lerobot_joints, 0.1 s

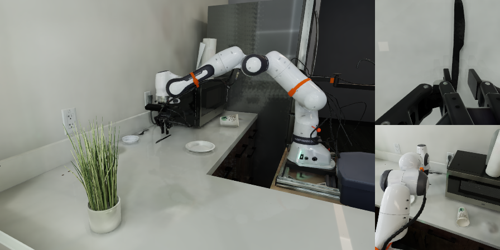R joints 15 47 5 -70 -6 118 110, 714 237 38, -2 -2 -100, 100 2 -2, 28. Camera -31 1297 447, 47 -84 -27, -87 -49 0
{"j1.pos": 15.2, "j2.pos": 47.0, "j3.pos": 5.0, "j4.pos": -70.5, "j5.pos": -5.7, "j6.pos": 117.6, "j7.pos": 109.5, "grip.pos": 32}

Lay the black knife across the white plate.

{"j1.pos": 14.7, "j2.pos": 47.1, "j3.pos": 5.1, "j4.pos": -73.1, "j5.pos": -5.7, "j6.pos": 121.7, "j7.pos": 109.0, "grip.pos": 32}
